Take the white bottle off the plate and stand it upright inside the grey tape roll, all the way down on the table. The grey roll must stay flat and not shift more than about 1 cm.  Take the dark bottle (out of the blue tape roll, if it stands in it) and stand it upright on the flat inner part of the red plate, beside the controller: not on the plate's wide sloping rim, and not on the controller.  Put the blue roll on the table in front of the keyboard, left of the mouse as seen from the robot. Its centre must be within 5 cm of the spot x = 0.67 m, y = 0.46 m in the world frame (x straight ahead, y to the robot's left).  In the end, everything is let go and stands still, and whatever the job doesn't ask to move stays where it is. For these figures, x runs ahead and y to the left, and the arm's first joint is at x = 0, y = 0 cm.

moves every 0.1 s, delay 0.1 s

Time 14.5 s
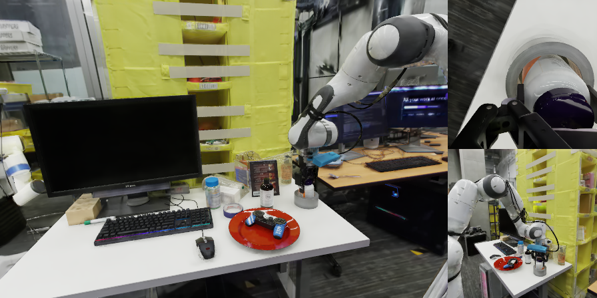C516 R587619474501600498419500442064e610483384

hold
R500501498
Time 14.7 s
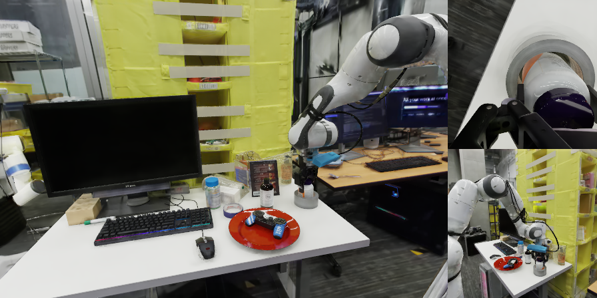C516 R586619474500600499419500442064e611483384

R500500498
R500499498
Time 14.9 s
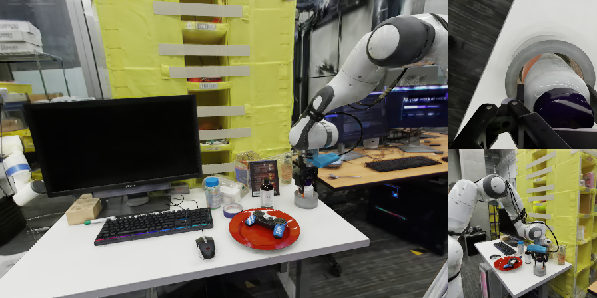C516 R586619474500600500419500442064e611483384

R500498499
R500498498
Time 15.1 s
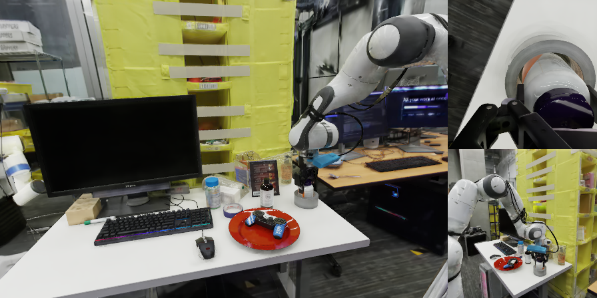C516 R586619474500600500419500442064e611483384

R500498498
R500498498499500500524
R500497498499500500524
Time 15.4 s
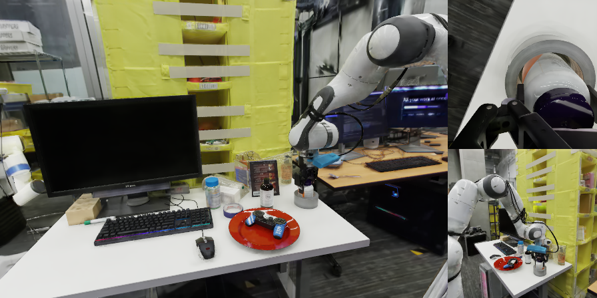C516 R586619474500600500419500442064e611483384

R501483498499500500524
R501468498499500500517
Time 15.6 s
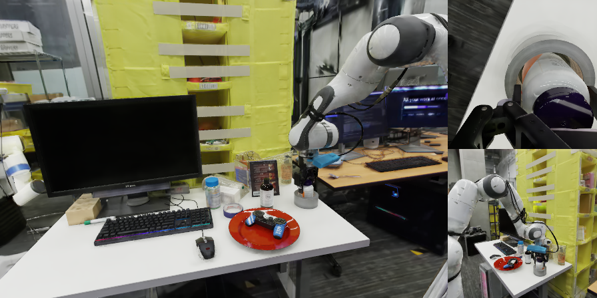C516 R586619475500600500419500442075e611482384

R497446496499500499508
R494429493
